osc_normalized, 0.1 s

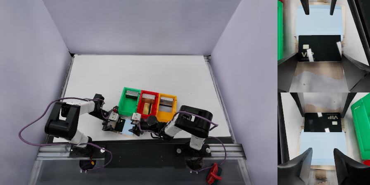R 139 58 33, 24 90 -36, 97 -25 1, 41. L 161 148 28, -21 -80 -56, -97 25 0, 85. Camera -169 17 957, 52 -1 -86, 0 -100 1

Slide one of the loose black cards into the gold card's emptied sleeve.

[0.000, 0.000, -0.002, 0.000, 0.000, 0.000, 0.08, 0.000, 0.000, 0.000, 0.000, 0.000, 0.000, -0.76]
